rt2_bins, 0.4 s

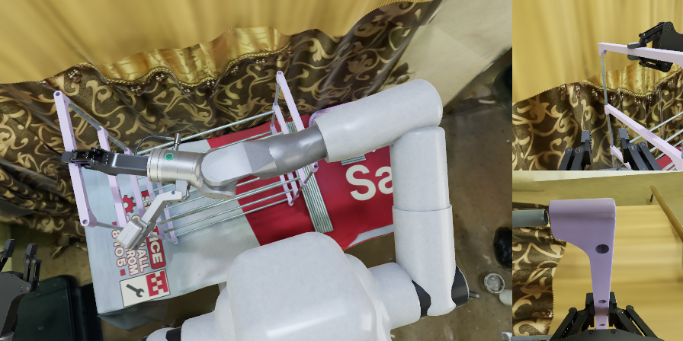R 355 305 665, 35 94 1, -1 -1 100, 13. L 238 436 609, 90 -43 2, -42 -90 -4, 30. Camera 121 44 1231, 23 -6 -97, -25 -97 0

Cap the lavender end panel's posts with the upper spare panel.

0 128 128 121 128 128 128 255 128 128 128 128 128 128 147
